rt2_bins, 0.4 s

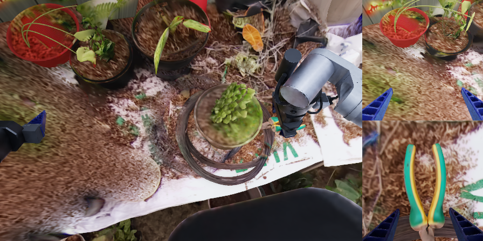R 366 -332 32, 0 -17 -99, -100 7 -1, 72. L 441 321 276, 78 -21 -59, -25 -97 2, 103. Camera 146 29 810, 35 -8 -93, -22 -98 0

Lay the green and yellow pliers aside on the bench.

0 128 127 121 127 130 128 189 128 128 128 128 128 128 0
